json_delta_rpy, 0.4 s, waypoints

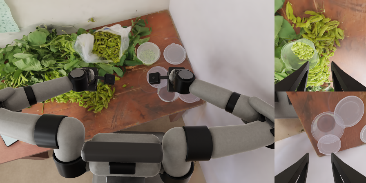R 300 -183 208, 0 -1 -100, 100 -1 0, 39. L 309 174 157, -2 -1 -100, -100 2 2, 40. Camera -27 -28 1186, 29 0 -96, 3 -100 1

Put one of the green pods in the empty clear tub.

{"right": {"position": {"x": 0.4, "y": -2.1, "z": 0.3}, "rotation": {"roll": 0.0, "pitch": -0.2, "yaw": 0.0}, "grip": 0.38}, "left": {"position": {"x": 24.5, "y": -5.8, "z": -2.9}, "rotation": {"roll": -0.2, "pitch": 0.2, "yaw": -1.9}, "grip": 0.23}}
